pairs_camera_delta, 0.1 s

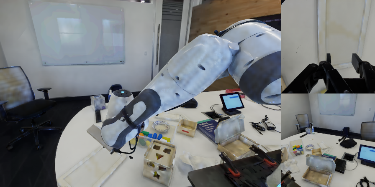R -160 278 687, -27 82 50, -80 -48 36, 46. Camera 679, 2 -93 -36

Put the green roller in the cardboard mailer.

position x=+30 y=-29 z=+20 rotation rx=-1.4 ry=-1.8 rz=-2.5 grip=-1
